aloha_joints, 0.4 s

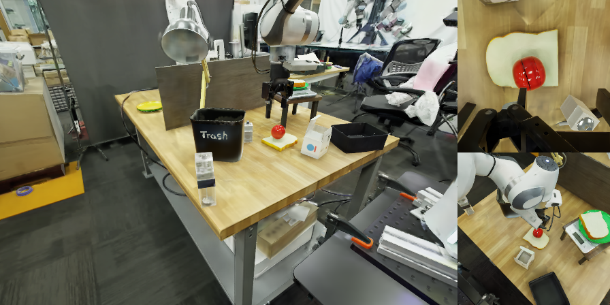R joints -2 27 -7 -109 11 131 -15, 606 -78 157, -6 10 -99, 4 99 9, 75. Camera 24 571 445, 71 -51 -49, -59 -81 -2
[-0.043, 0.466, -0.121, -1.907, 0.191, 2.287, -0.262, 0.85]

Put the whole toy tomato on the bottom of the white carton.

[-0.055, 0.484, -0.123, -1.984, 0.102, 2.464, -0.475, 0.85]
